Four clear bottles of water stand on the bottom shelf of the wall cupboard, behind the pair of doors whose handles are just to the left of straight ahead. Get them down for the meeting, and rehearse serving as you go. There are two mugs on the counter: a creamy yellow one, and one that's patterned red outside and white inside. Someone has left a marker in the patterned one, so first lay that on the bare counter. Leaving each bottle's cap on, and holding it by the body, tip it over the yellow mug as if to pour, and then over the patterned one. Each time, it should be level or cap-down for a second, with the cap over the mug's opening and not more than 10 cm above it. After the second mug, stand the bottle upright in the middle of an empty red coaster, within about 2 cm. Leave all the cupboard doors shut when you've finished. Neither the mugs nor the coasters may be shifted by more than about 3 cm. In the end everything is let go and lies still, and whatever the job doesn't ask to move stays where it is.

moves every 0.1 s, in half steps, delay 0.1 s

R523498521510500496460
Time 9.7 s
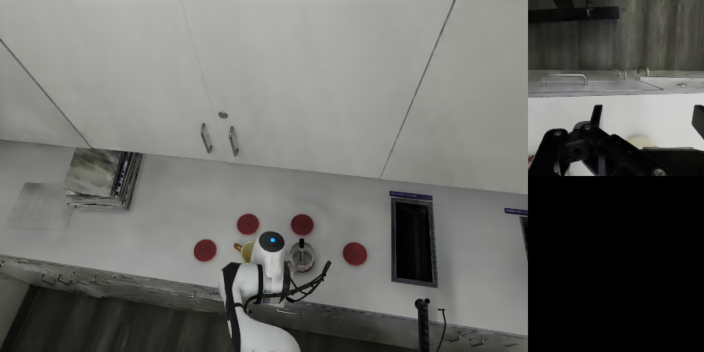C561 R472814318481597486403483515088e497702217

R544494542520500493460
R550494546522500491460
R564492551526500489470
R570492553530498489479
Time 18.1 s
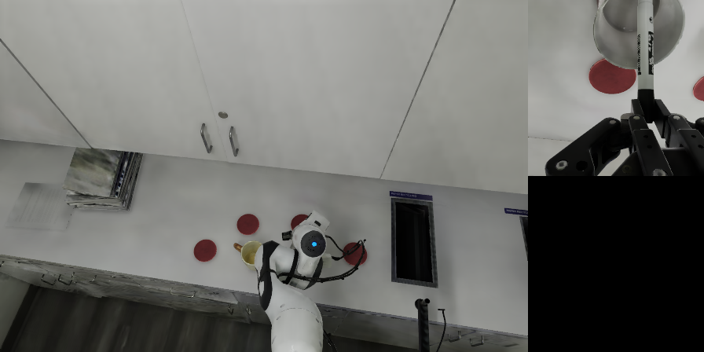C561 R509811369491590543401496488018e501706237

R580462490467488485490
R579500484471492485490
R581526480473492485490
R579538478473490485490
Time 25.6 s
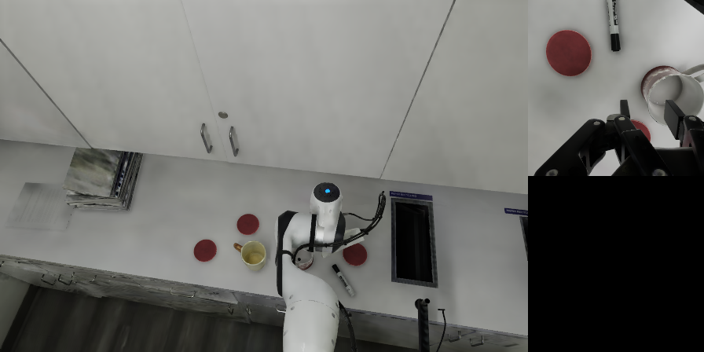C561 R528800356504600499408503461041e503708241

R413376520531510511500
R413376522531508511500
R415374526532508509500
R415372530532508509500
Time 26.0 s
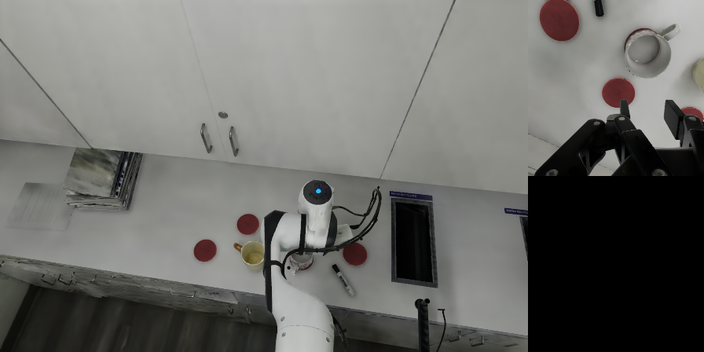C561 R516779359500599515406505465041e501704231

R415370532533510511500
R415370534531510511500
R415370534531508513500
R416370536531508513500
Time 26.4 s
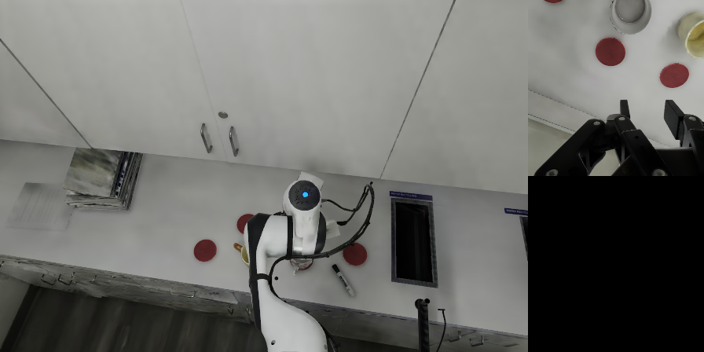C561 R505759363496595531405506469041e500703223

R416368536533508513500
R418368536533508513500
R417368534533506513500
R417368534533506513500
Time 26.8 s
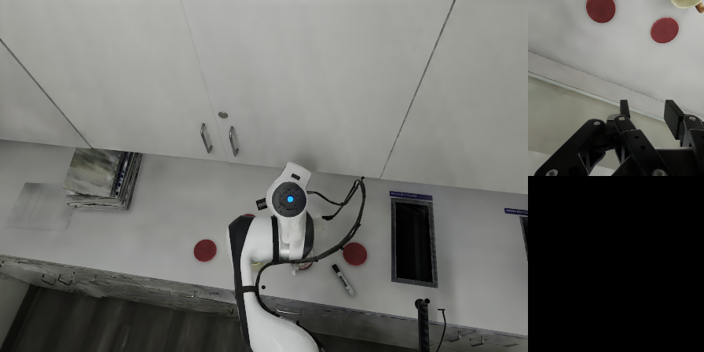C561 R493737368493588547404506474041e499702218

R417368532533506515500
R415366532531506515500
R415366532531506515500
R417366532533506515500
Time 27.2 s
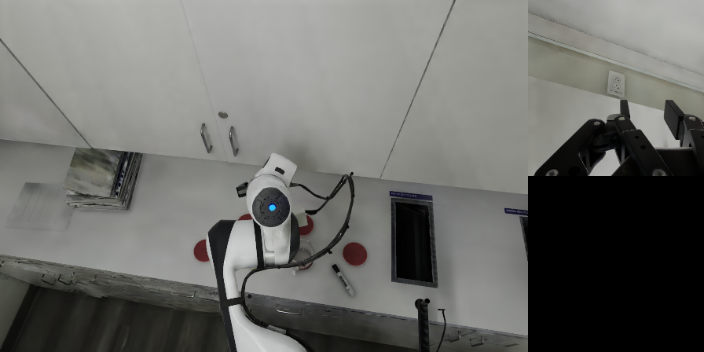C561 R482716371489578562403505477041e498702216

R419366534533504515500
R421366534533504515500
R445408528522504509500
R467452525512504503500
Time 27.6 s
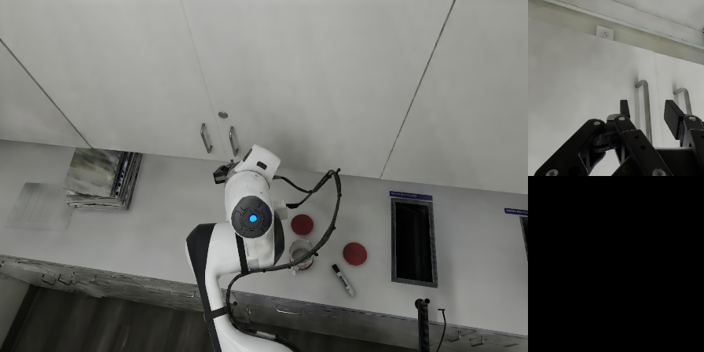C561 R470694373484565575402500479041e497702216

R485488527506504500500
R493504528
R495508528
R495510524
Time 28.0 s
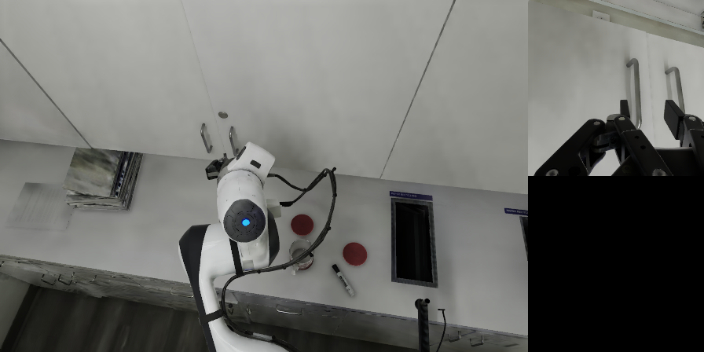C561 R468690373484562577402500479041e496702217

R493506520
R495504512
R496500506
hold
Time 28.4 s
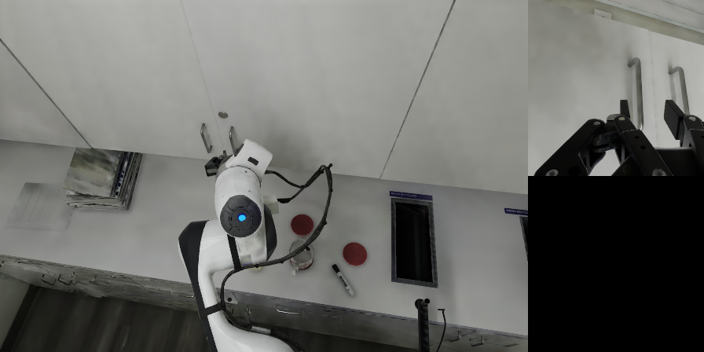C561 R467691376485561577402500480041e496702219

R502496496
R502498496
R502500496
R502502496
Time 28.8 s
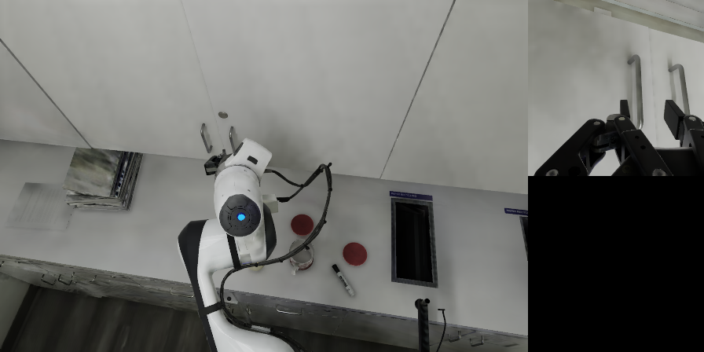C561 R467690376485561578402500480041e496702220

R502504496
R502504496
R502504496
R502504496
R497520516
R494538536
R490552552
R487556565498500502500
R485550561
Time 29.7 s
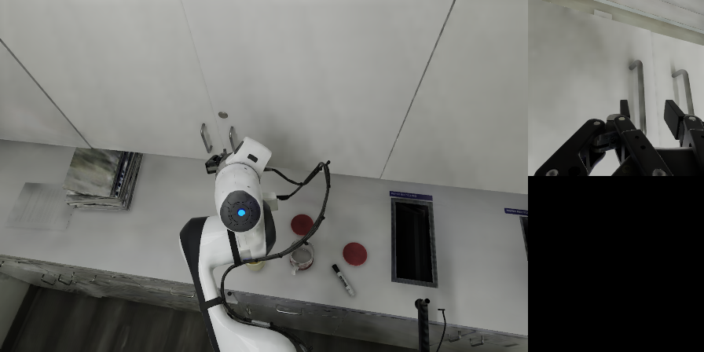C561 R466695380485562577402500480041e496703222

R484538555
R488520543
R490508535
R493498524504500500460
